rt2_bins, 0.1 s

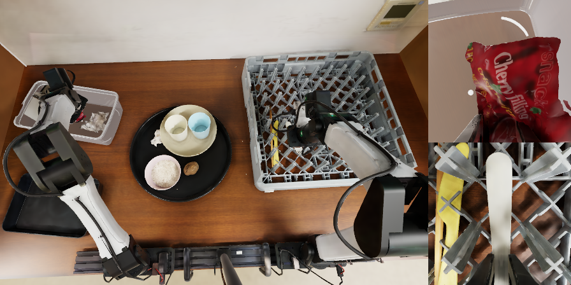R 353 -255 81, 25 -1 -97, 1 -100 1, 12. L 513 545 42, 28 51 -81, 91 -42 5, 25. Camera 69 27 794, 37 -1 -93, -4 -100 0

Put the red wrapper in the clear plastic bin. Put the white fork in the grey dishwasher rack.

0 128 128 128 129 128 128 185 128 128 128 128 128 128 117
